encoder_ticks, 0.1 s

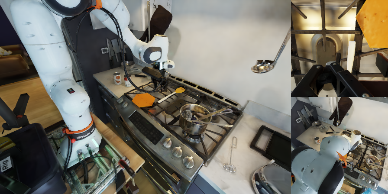R joints 0 2 -11 -134 4 140 -7, 512 -96 181, 6 1 -100, 11 99 2, 62. Camera -70 -517 630, 59 56 -59, 68 -73 -1
2050,2066,1921,518,2088,3642,1966,62

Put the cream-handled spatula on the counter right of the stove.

2053,2223,1933,614,2115,3696,1979,62
